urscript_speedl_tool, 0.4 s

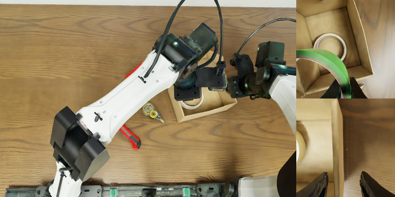R 312 688 281, -9 95 29, 97 2 25, 35. L 151 599 229, 41 91 -1, -1 -1 -100, 10. Camera 786, 3 94 33, 100 -3 0

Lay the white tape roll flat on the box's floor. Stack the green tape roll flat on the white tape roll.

speedl(in_tool([0.031, 0.049, -0.064, 0.26, 0.20, -0.17]), a=5) # right
rq_move(168) # right
speedl(in_tool([0.000, 0.000, 0.000, 0.00, 0.00, 0.00]), a=5) # left
rq_move(255) # left
